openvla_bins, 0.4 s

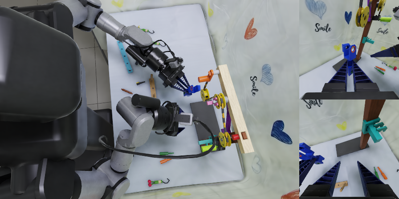R 141 89 785, 70 13 70, -7 99 -11, 56. L 169 -39 816, 74 67 -6, -65 69 -33, 16. Camera 970, 0 -27 -96

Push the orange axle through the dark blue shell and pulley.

95 185 164 169 111 126 126 147 158 101 123 168 97 0
